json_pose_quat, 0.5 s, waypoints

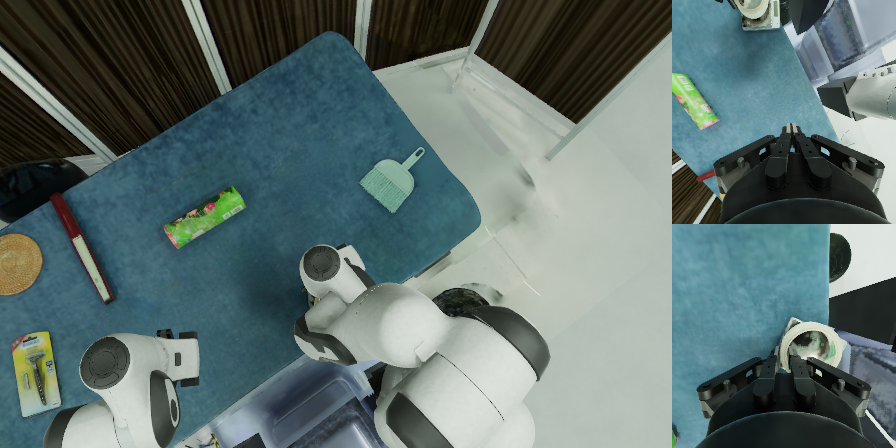R 298 -179 60, 0 0 -100, -100 -2 0, 12. L 286 162 254, 0 0 -100, -92 39 0, 1. Camera 133 -114 1313, 23 -13 -97, -49 -87 0
{"right": {"position": [0.298, -0.179, 0.060], "rotation": [0.002, 0.715, -0.699, 0.000], "gripper": 0.012}, "left": {"position": [0.286, 0.162, 0.254], "rotation": [0.001, -0.553, 0.833, 0.001], "gripper": 0.001}}

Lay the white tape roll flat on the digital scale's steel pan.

{"right": {"position": [0.301, -0.172, 0.057], "rotation": [0.001, 0.707, -0.707, -0.004], "gripper": 0.000}, "left": {"position": [0.285, 0.162, 0.254], "gripper": 0.000}}
